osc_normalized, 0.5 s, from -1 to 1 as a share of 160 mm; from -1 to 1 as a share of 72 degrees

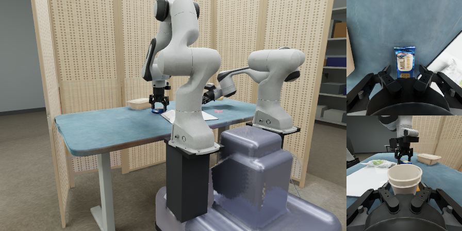R 537 -151 44, 8 95 -31, 100 -8 0, 85. L 560 114 19, 0 -1 -100, -87 -50 0, 85. Camera -788 770 364, 84 -48 -25, -49 -87 0

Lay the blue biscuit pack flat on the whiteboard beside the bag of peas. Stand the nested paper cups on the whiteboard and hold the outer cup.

[0.001, -0.002, -0.005, -0.001, 0.001, -0.003, -1.00, 0.000, 0.000, -0.006, 0.000, 0.000, -0.002, -0.92]
